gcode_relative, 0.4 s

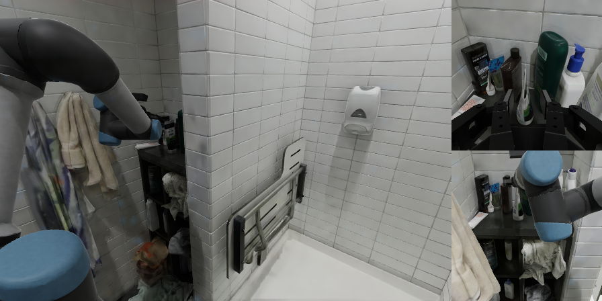R 660 399 314, 90 3 -43, 3 -100 0, 36. Camera -98 -383 536, 83 45 -34, 48 -88 0

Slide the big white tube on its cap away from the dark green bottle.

G91 G1 X47.0 Y4.7 Z-22.7
